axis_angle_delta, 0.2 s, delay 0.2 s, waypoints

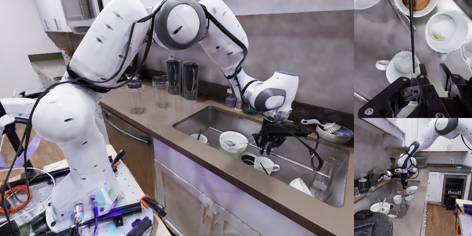R 636 -245 -10, 0 0 -100, -77 64 -1, 24. Camera -25 -493 480, 53 71 -47, 80 -60 -1

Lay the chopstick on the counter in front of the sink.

position: 1.1 -1.7 -0.8; rotation: 0.14 -0.06 0.99 2.7; gripper: 2.4
